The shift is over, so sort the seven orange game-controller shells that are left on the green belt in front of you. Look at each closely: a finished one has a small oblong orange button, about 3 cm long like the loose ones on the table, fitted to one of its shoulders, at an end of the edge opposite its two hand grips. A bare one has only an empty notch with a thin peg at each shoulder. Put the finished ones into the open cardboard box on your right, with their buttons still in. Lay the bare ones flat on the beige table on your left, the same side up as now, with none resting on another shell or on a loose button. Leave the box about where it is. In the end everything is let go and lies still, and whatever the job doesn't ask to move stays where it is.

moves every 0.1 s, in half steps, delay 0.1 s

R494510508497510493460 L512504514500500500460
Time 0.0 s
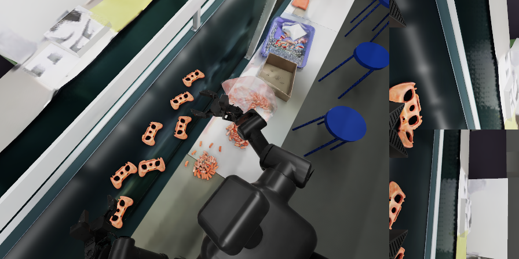C570 R497719372412524541542499591108e602715273 L390726245456558569584498555108e487721175

R485522517492520487460 L527510527500500500460
R472522514489524485460e481504533 L541516539500500500460
R469522519489526482471e473506547 L544516545498500499473e527502497
R467522518489524482487 L548516550498500499488e523502492
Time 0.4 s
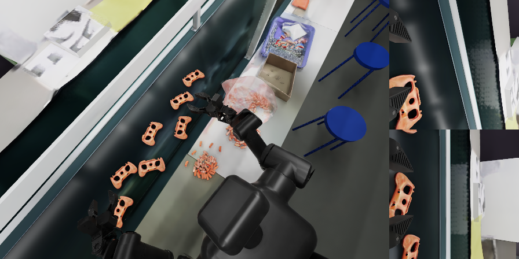C570 R496726376423536553557500582068e598716276 L395729251456558568583499555067e491722177

R464520519486526485495 L548516547499500502495
R475506511493514493500 L533510529
R476502510494512495500e467500533 L527508524
R485518517490518490500e460500535 L526508526e505500489
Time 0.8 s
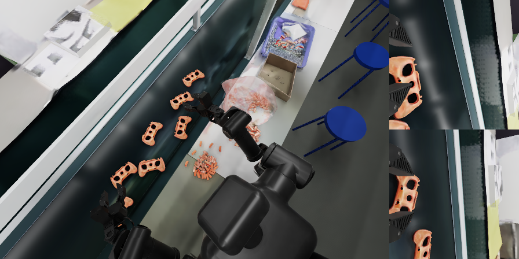C570 R491730379436548560569500573060e586718282 L402731258455558568583499556060e495723177

R478514514490514490500 L531510532e503498485
R483504507495508496500 L516506512
R488500503497506500500 L515506513
R495506504497506498500e496496519 L515506513
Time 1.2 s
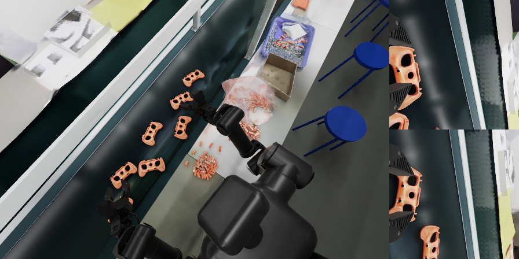C570 R489733381445555563575500566060e579718286 L406733263455558568583499556060e496722176

R493506503497504498500e501494526 L517506515e497498490
R497504508498504496500 L513502512e493498485
R495504504 L510504507
R492502501497502500500e500496517 L512504511498500499500
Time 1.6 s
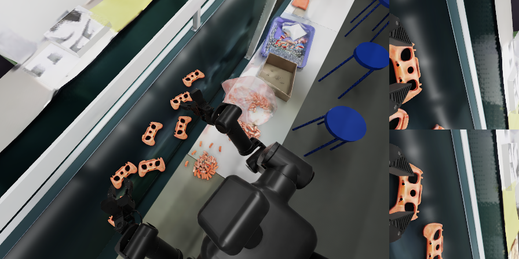C570 R488734382448557564577500563060e578717289 L409734265455558568583499556060e497722175

R494504501497504498500e503494520 L512504511
R498502506 L509500511
R494500501 L505500506e494498488
Le492498484
